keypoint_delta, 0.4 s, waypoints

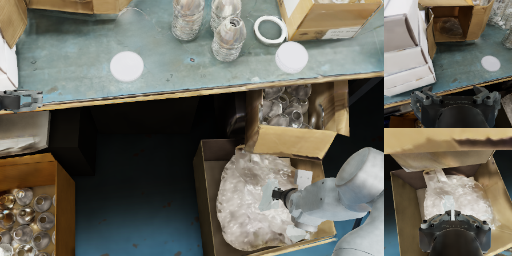R 417 1220 251, 6 95 32, 99 0 -17, 9. L -286 712 343, 3 81 59, 100 0 -7, 100. Camera 866, 10 93 36, 99 -10 0

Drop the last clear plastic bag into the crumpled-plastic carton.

R501490500468500505531500495 L500500500504500500495500500
